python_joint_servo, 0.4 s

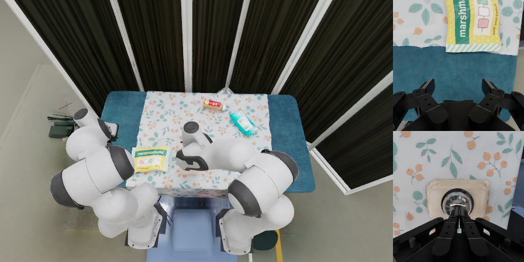R joints 36 -2 3 -150 0 149 80, 339 21 118, 1 1 -100, -100 -5 -1, 2. L joints 45 -6 -12 -148 -12 138 83, 362 461 143, 1 -13 -99, -100 -5 0, 85. Camera -104 -12 1237, 47 1 -88, 5 -100 2
right.servo_j([0.630, -0.035, 0.044, -2.623, 0.003, 2.596, 1.404])
right.gripper.move(0.002)
left.servo_j([0.784, -0.106, -0.217, -2.590, -0.206, 2.412, 1.457])
left.gripper.move(0.085)

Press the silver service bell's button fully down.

right.servo_j([0.565, -0.303, 0.004, -2.683, 0.002, 2.382, 1.299])
right.gripper.move(0.068)
